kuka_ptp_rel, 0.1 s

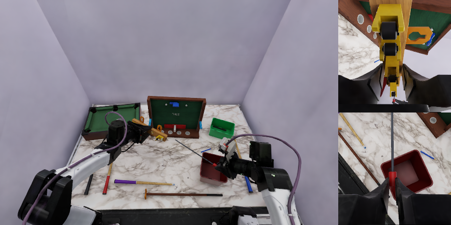R joints -7 44 50 -59 -43 -43, 188 -225 198, 52 62 -58, 78 -62 3, 14. L joints -19 84 47 15 15 -86, 389 90 188, 77 -53 -37, 31 -20 93, 32. Camera -96 -5 840, 68 -2 -73, -2 -100 1

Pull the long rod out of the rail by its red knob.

R: PTP_REL {A1 -6.34, A2 1.03, A3 0.86, A4 -3.23, A5 -1.77, A6 -5.72}
R: GRIP(0.0)
L: PTP_REL {A1 -0.06, A2 -0.12, A3 0.02, A4 -0.15, A5 -0.26, A6 -0.08}
L: GRIP(0.0)
